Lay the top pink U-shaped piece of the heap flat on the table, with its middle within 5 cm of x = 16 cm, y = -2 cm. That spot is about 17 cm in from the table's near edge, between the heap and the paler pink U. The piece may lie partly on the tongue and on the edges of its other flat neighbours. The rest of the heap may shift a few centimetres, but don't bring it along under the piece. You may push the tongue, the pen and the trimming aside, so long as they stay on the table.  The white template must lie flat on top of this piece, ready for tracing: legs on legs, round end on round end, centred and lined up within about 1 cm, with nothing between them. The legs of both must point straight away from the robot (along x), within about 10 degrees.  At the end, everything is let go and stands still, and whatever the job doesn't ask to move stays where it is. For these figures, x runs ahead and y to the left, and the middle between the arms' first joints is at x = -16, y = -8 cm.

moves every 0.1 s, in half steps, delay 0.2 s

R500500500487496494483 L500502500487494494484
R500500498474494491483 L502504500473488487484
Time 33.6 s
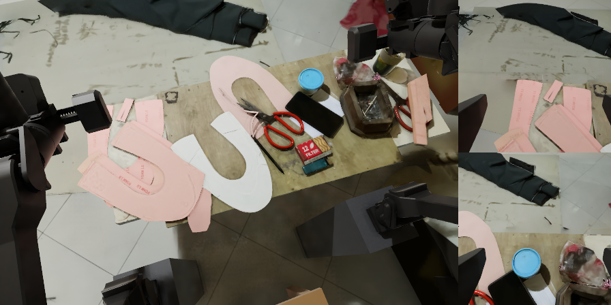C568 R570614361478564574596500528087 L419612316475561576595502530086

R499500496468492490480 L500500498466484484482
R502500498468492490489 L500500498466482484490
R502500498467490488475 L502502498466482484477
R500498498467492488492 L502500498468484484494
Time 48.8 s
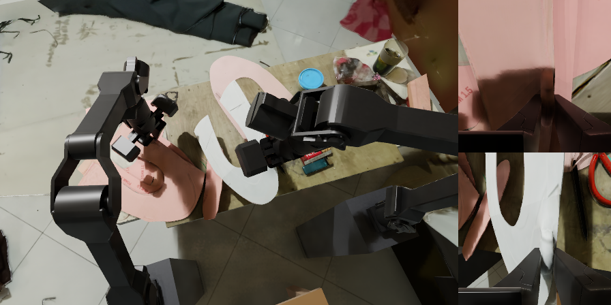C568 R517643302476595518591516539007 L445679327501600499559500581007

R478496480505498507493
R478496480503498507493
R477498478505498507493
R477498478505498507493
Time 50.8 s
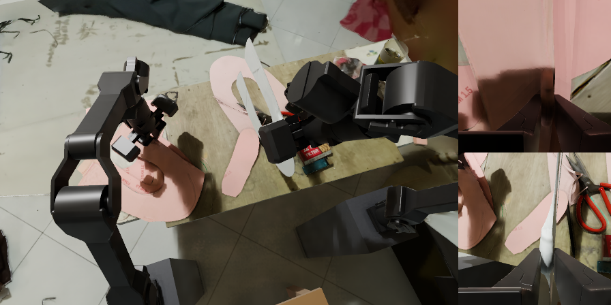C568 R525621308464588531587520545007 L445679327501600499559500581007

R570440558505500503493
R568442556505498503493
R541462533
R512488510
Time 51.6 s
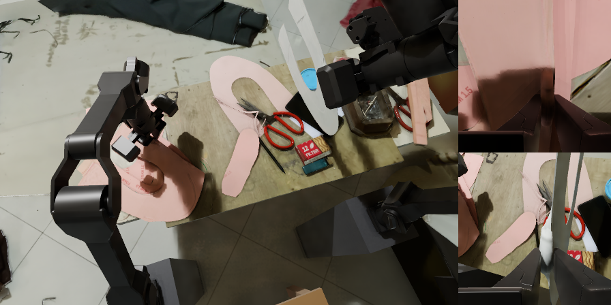C568 R542607323461586533586522546007 L445679327501600499559500581007

hold
hold
hold
hold
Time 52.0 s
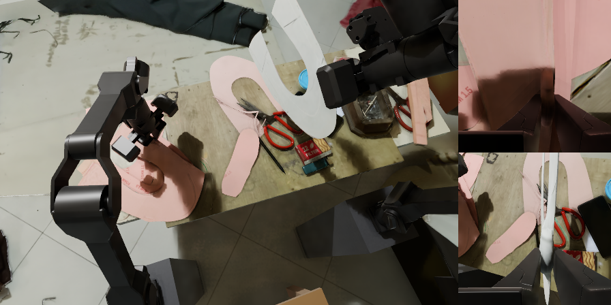C568 R542607323460586533586522546007 L445679327501600499559500581007

L514498508500506500494
L550498527502520498494
L599500546502536498494
L645504554503550495494
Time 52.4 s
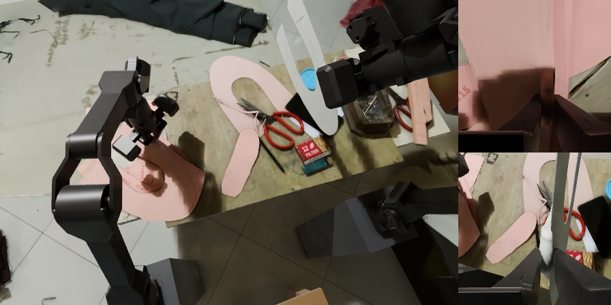C568 R542606323460586533586522546007 L447679328501600499561500579007

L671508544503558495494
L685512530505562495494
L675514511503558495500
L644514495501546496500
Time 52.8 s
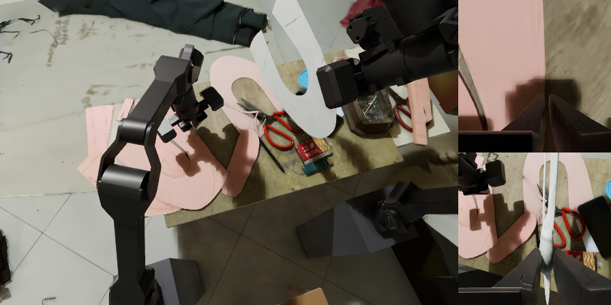C568 R542606323460586533586522546007 L476680338504600500584497553001

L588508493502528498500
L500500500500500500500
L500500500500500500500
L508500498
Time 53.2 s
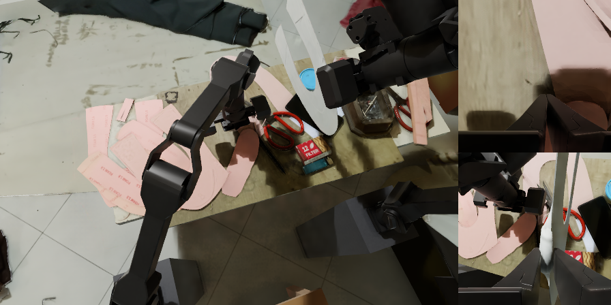C568 R542606323460586533586522546007 L501683337506600500596494528000

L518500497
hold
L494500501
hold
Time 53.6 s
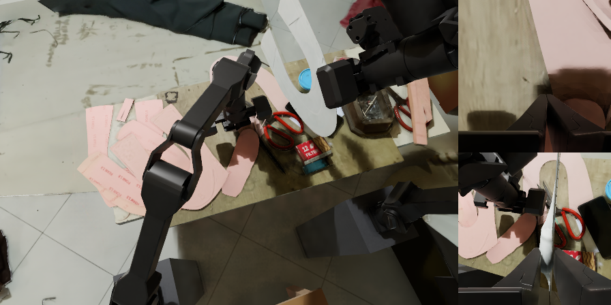C568 R542606323460586533586522546007 L500683337506600500596494529000

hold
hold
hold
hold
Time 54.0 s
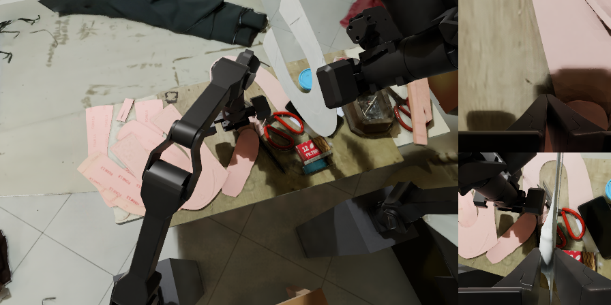C568 R542606323460586533586522546007 L501683337506600500596494528000

hold
hold
hold
hold
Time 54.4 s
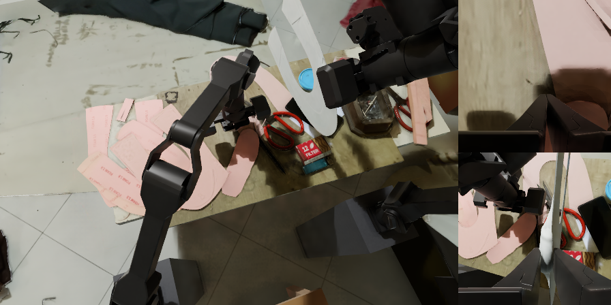C568 R542606323460586533586522546007 L501683337506600500596494528000

hold
hold
hold
hold
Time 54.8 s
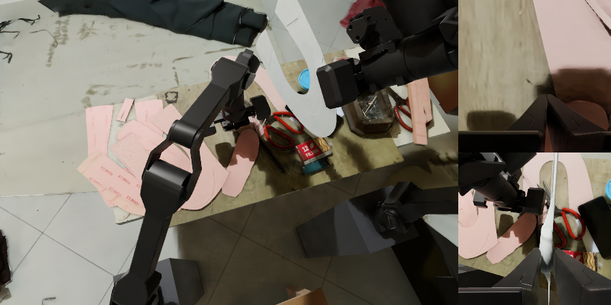C568 R542606323460586533586522546007 L501683337506600500596494528000

hold
hold
hold
hold
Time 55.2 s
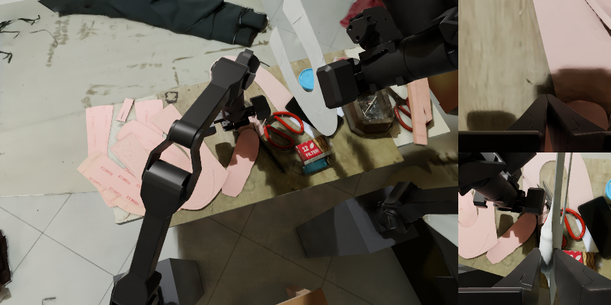C568 R542606323460586533586522546007 L501683337506600500596494528000

hold
hold
hold
hold
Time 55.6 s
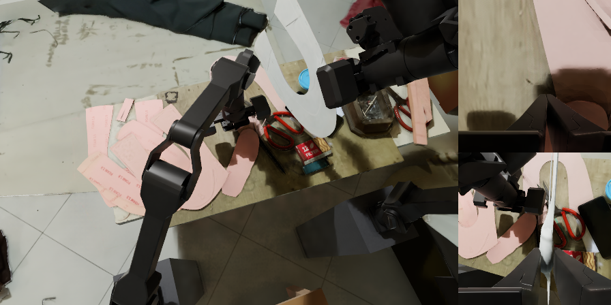C568 R542606323460586533586522546007 L501683337506600500596494528000

hold
hold
hold
hold
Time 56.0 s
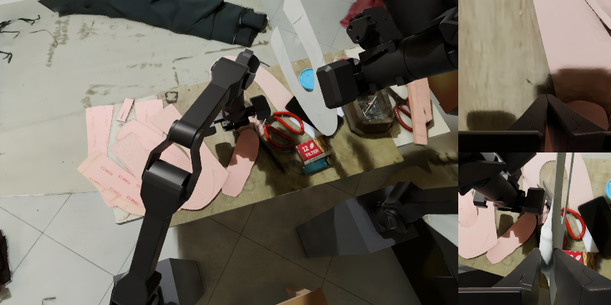C568 R542606323460586533586522546007 L501683337506600500596494528000

hold
hold
L460496506500488502500
L370492511497460507500
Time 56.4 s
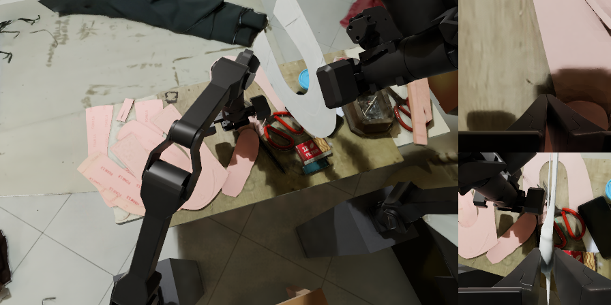C568 R542606323460586533586522546007 L501683337506600500596494528000

L302488499494438511500
L327490489494444509500
L420494489497474505500
L489500496
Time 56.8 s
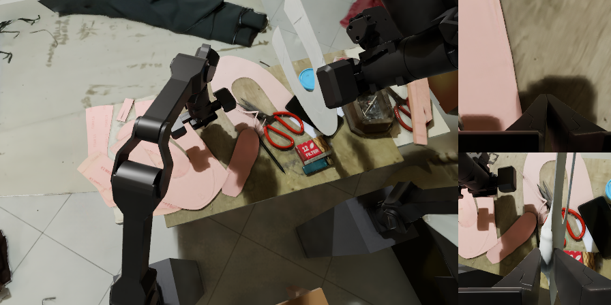C568 R542606323460586533586522546007 L470680337500600498581501559000

L506500499
hold
hold
hold
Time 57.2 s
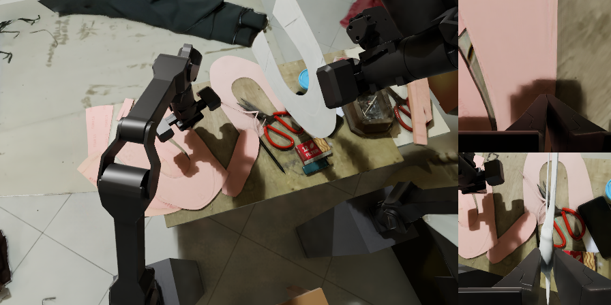C568 R542606323460586533586522546007 L469680337500600498580501559000

hold
hold
hold
hold
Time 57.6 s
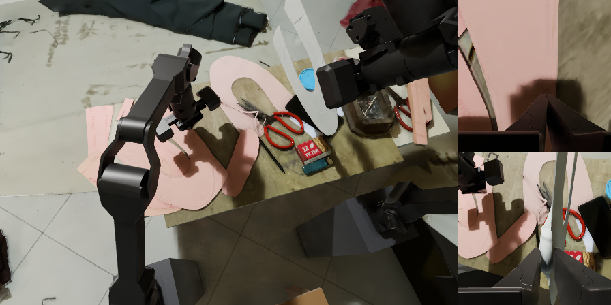C568 R542606323460586533586522546007 L469680337500600498580501560000

hold
L500504500500500500526
L500506500502500500526
L500510500500500500520
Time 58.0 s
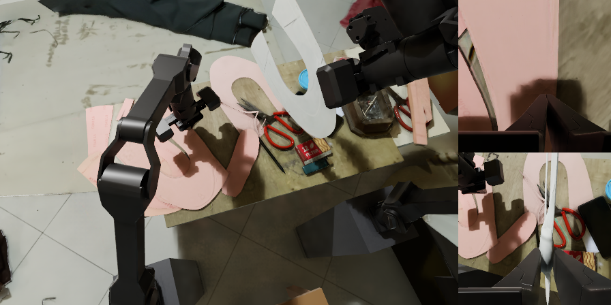C568 R542606323460586533586522546007 L469680337500600498580501560002

L502510502
L500504502
L502506502
L502508502
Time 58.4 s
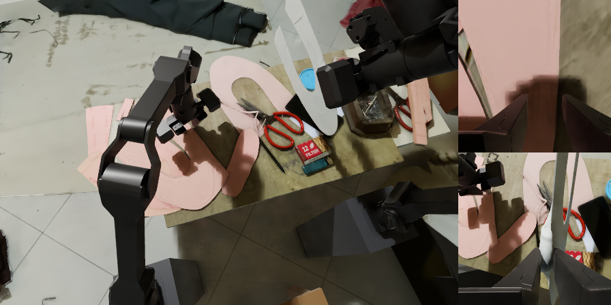C568 R542606323460586533586522546007 L469682337500600498580501560025

L502510502
L500512500
L500506500
L500506500
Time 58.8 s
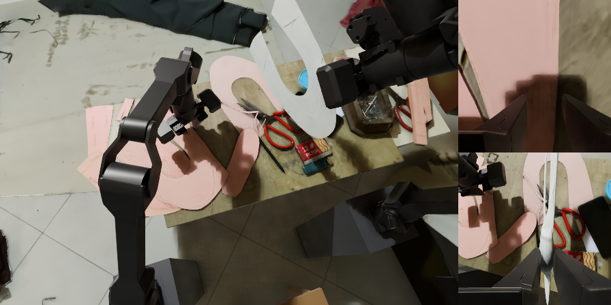C568 R542606323460586533586522546007 L469683337500600498580501559025

L500506502
L500510500
L500510500
L500508500
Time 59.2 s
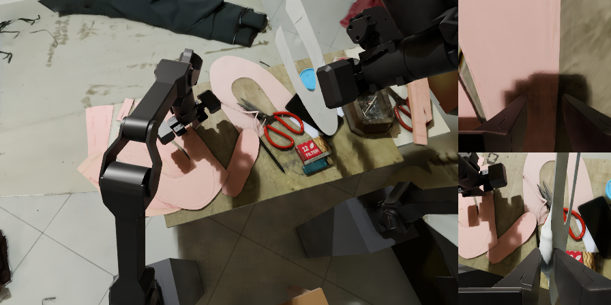C568 R542606323460586533586522546007 L469685337500600498580501559025

L500506500
L500508500
L500510500
L502510500
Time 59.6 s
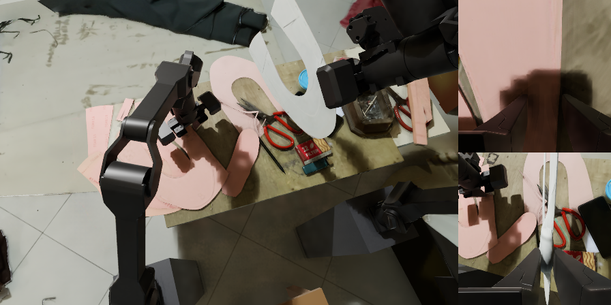C568 R542606323460586533586522546007 L469686337500600498580501559025

L500506500
L500500500
hold
hold
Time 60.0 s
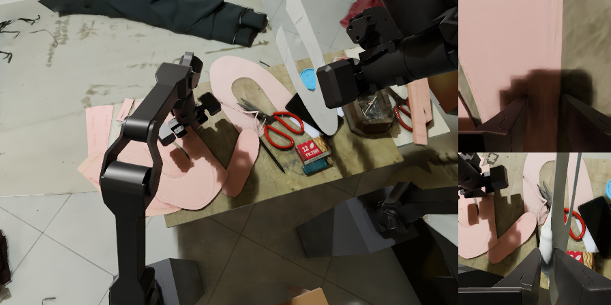C568 R542606323460586533586522546007 L469686337500600498580501559025

hold
L500502500500500500475
L500502500500500500475
L500502500500500500488
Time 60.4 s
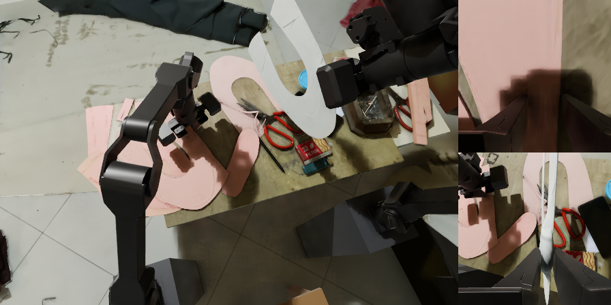C568 R542606323460586533586522546007 L469686337500600498580501559012

L500502500500500500494
L500500500500500500494
L500500500500500500494
hold
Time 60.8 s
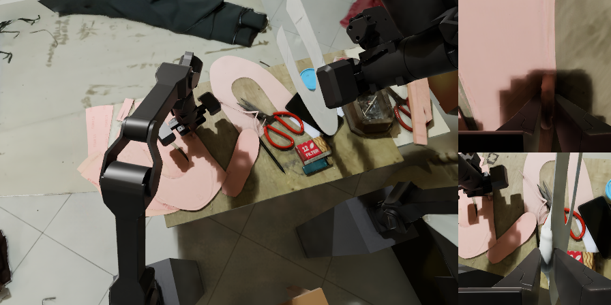C568 R542606323460586533586522546007 L469687337500600499580501559007

hold
L502470500
L500440498
L500452500
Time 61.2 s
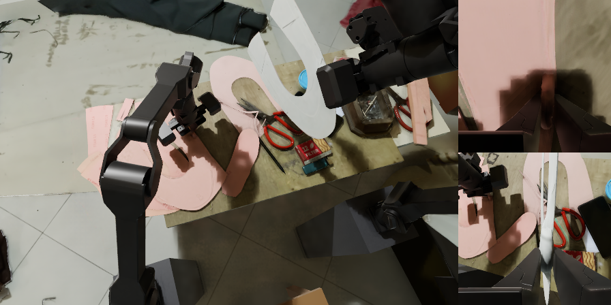C568 R542606323460586533586522546007 L469686337500600499580501559007

L500480500
hold
hold
hold
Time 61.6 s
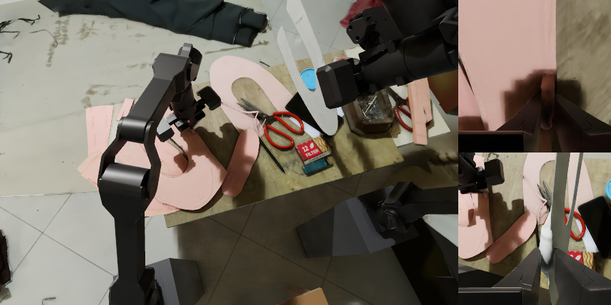C568 R542606323460586533586522546007 L469680337500600498580501559007

hold
hold
hold
hold
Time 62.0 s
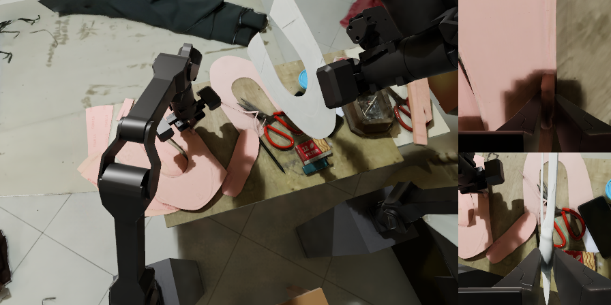C568 R542606323460586533586522546007 L469680337500600498580501559007

hold
hold
L540506505500512498494
L626512510503542493494
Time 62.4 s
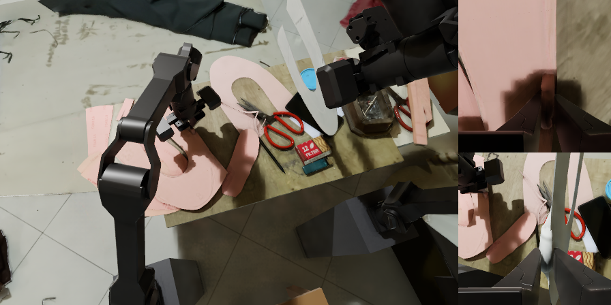C568 R542606323460586533586522546007 L469679337500600498580501559007

L696518501506564489494
L675518489504558489494
L584510490501528496494
L514502499
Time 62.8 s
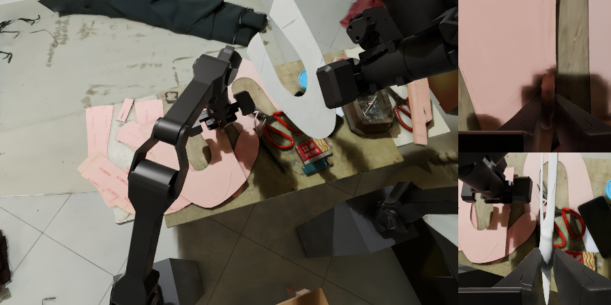C568 R542606323460586533586522546007 L495682338505600500594495533007

L494502503
hold
hold
hold
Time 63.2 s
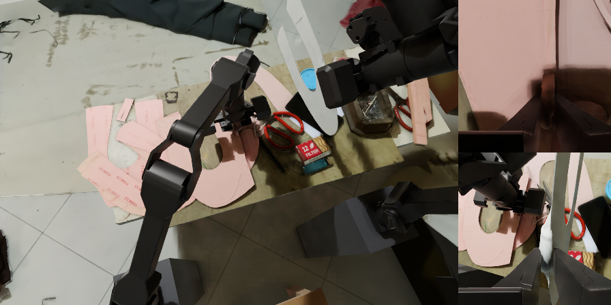C568 R542606323460586533586522546007 L501683337506600500596494526007

hold
L500500500500498500514
L500498500500500500511
L498500498500500500510
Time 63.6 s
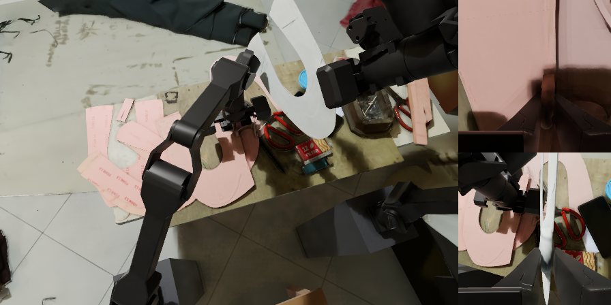C568 R542606323460586533586522546007 L501683337506600500596494526007

L500500500500500500495
hold
hold
hold
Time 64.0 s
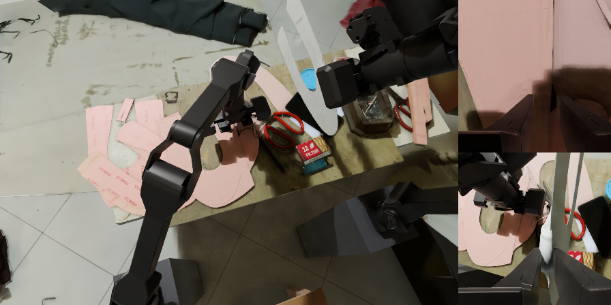C568 R542606323460586533586522546007 L501683337506600500596494527017

hold
L498488500
L498478498
L466454480508500498500
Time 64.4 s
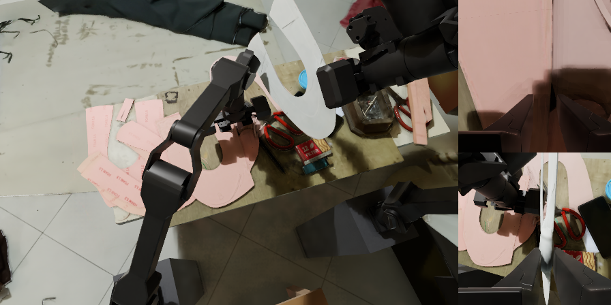C568 R542606323460586533586522546007 L501683337506600500596494527017

L433440460512500498500
L416432453516500497500
L413432452516500499500
L413434452514500499500
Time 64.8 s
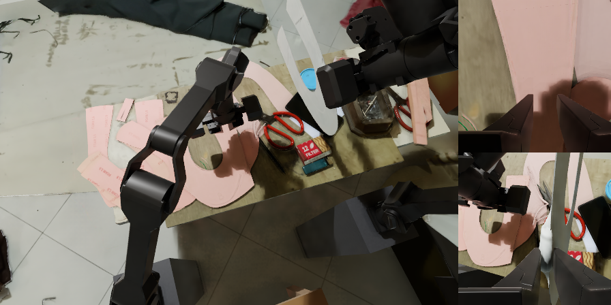C568 R542606323460586533586522546007 L492673332507600505596492527017

L413436450514498499500
L415434449516500499500
L415434449516500499500
L413434450514500499500
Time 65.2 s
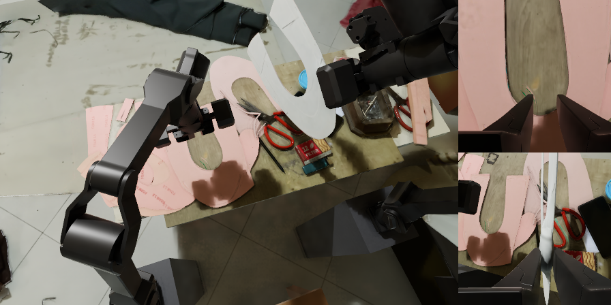C568 R542606323460586533586522546007 L473658321508598517596487526017

L415434449514500499500
L415434449514500499500
L413434450516500499500
L415434449516500499500
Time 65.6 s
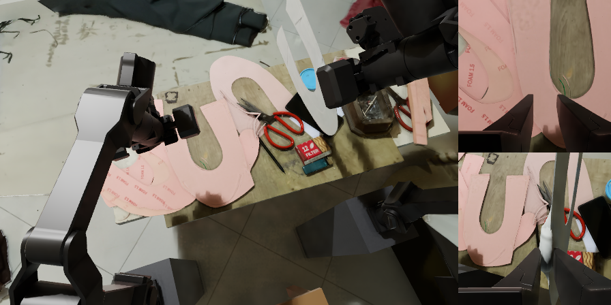C568 R542606323460586533586522546007 L458645312508596526596485525017

L415434449516500499500
L415434451514502499500
L415434451514500497500
L415434449516500497500
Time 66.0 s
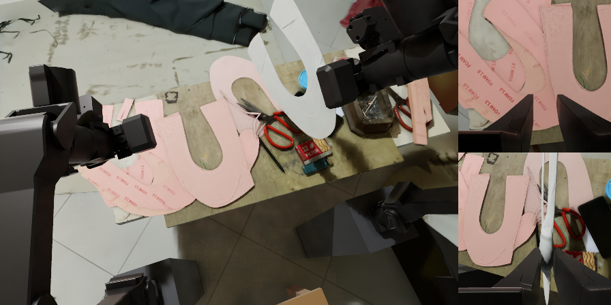C568 R542606323460586533586522546007 L440632302509593536595481523017

L415432449516500499500
L449458469510500500500
L484484491
hold
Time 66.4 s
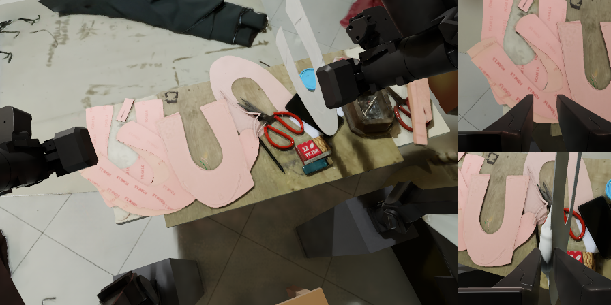C568 R542606323460586533586522546007 L423619293510588546595478521017

hold
hold
hold
hold
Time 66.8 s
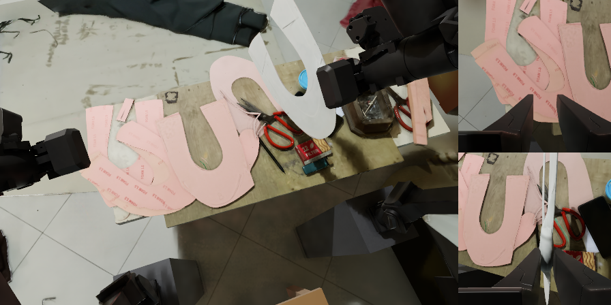C568 R542606323460586533586522546007 L423619292511588546595477521017

hold
R490502502
R458508506
R414518506496500499494
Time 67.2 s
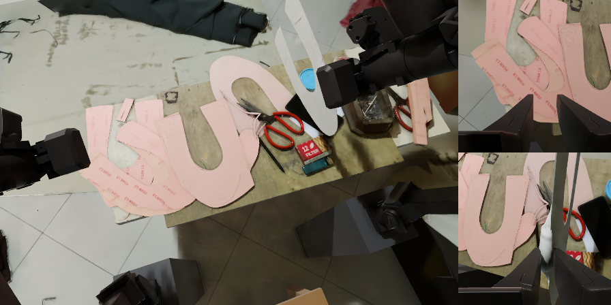C568 R542606323460586533586522546007 L423618292510588546595478521017

R371532498493498497494
R339544480493498497494
R318560454496498499494
R310574422496498499494
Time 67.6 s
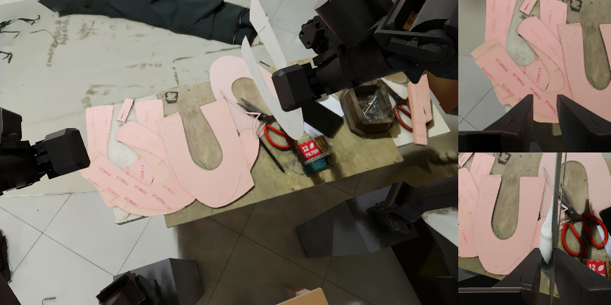C568 R523611323461587530586522547007 L423618292510588546595477521017

R319584396498498500494
R342588380498498500494
R373584378500498502494
R409568395500498502494
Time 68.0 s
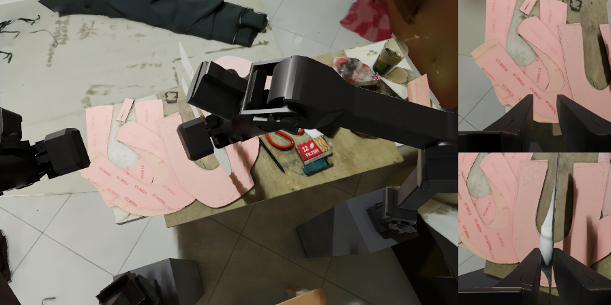C568 R483630302462588528585521548007 L423618292510588546595477521017

R448542433
R479516474
R495502497
hold
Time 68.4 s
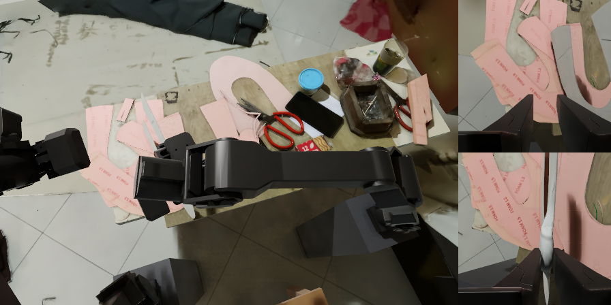C568 R471639288462588528585521549007 L423618292510588546595477521017

hold
hold
hold
R505512503498500500494
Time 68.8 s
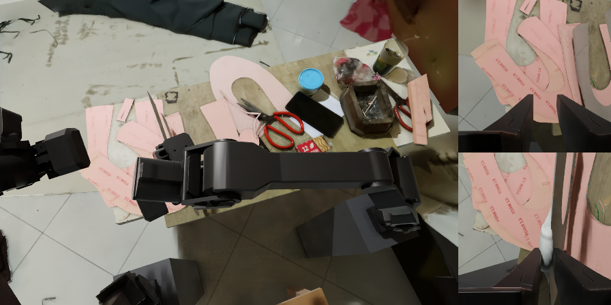C568 R471639288461588528585522549007 L423618292510588546595477521017

R509522506496502499494
R510528508496504499494
R514516511495504497494
R521504514495506497494
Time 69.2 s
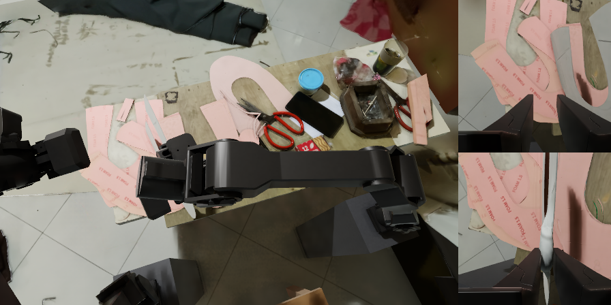C568 R472642289462588527585522548007 L423618292511588546595477521017

R524498518495506497494
R524498518495506497494
R524500518495506497494
R521500514497504496494
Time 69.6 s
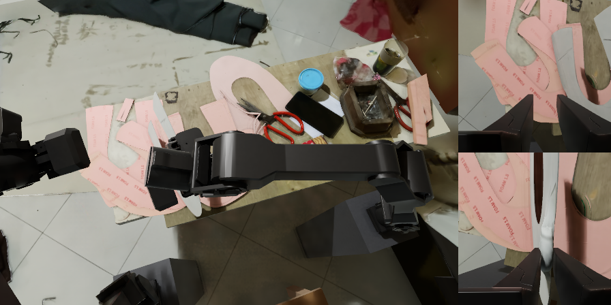C568 R476643292465590526587521544007 L423618292511588546595477521017

R521502514497504496494
R523502514495504495494
R523504516495506495494
R524504518497506494494
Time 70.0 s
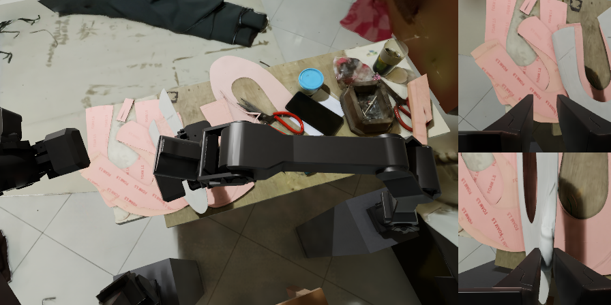C568 R481643295469592525590520540007 L423618292511588546595477521017

R524504518497506494494
R521504514495506497494
R521506512495506495494
R523510514497506494494
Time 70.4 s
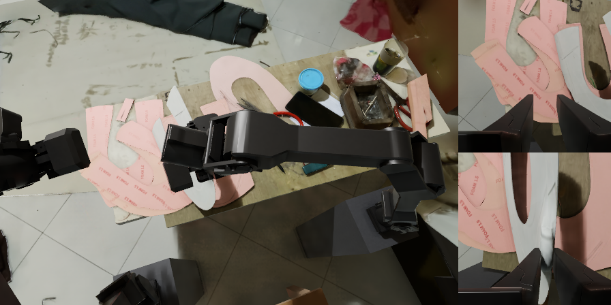C568 R485644298473593524592517536007 L423618292511588546595477521017

R523508516497506494494
R523510516495506493494
R523508516495506495494
R521508512497506494494
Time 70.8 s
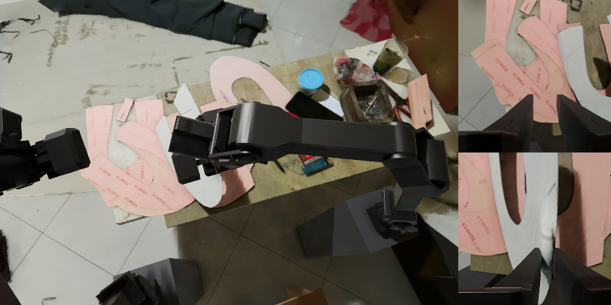C568 R489646301477595523594515532007 L423618292511588546595477521017

R520512510497506494494
R518512511495506495494
R521516514495506493494
R521516514495506493494
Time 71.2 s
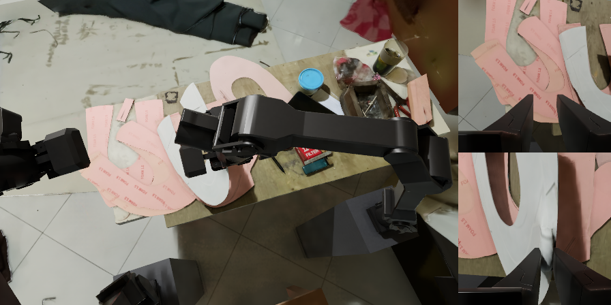C568 R493648304482596521595512528007 L423618292511588546595477521017

R523518512495506493494
R518516511497506494494
R516516509497506494494
R516520507495506493494
